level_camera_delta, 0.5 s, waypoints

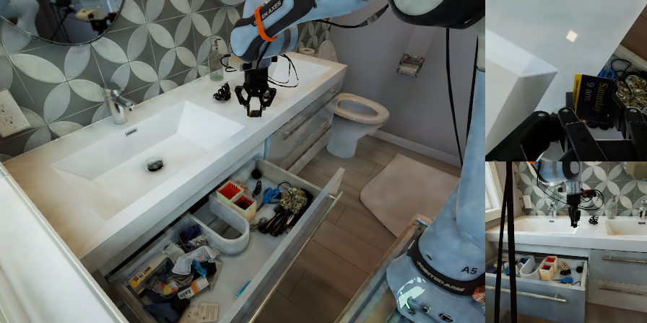R 43 460 800, -1 100 0, 99 1 -16, 39. Camera 531, 0 65 76, 100 0 0

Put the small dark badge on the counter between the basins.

R487511588500510499461
